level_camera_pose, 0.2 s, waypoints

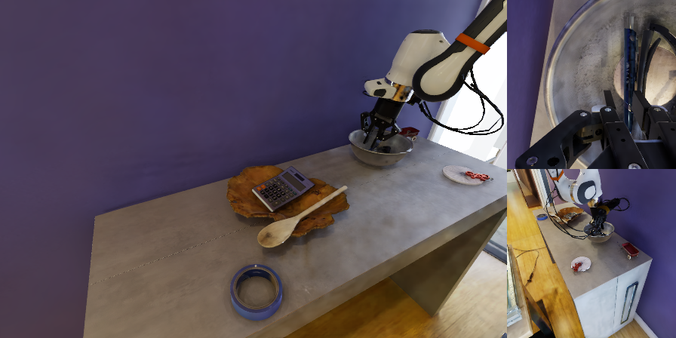R 396 384 771, -13 98 15, 65 20 -73, 24. Camera 446, -1 53 85, 100 2 0
R599596443487598515565520427024

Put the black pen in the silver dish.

R601583440487598514565519427036
